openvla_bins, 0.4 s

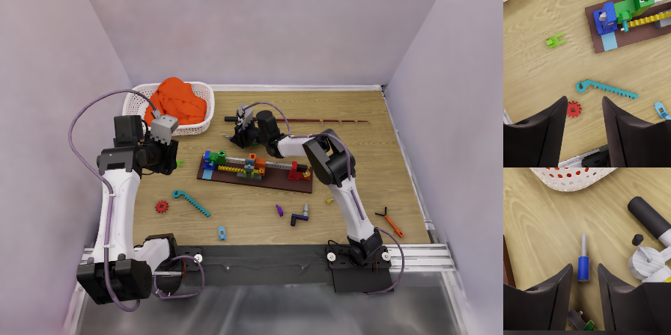R -69 -125 1116, -81 -25 53, 53 -67 51, 28. L -252 -17 841, 25 -15 96, 92 33 -19, 41. Camera 938, 1 -49 -87

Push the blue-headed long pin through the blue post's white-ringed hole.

128 128 128 128 128 128 86 128 128 128 128 128 128 124
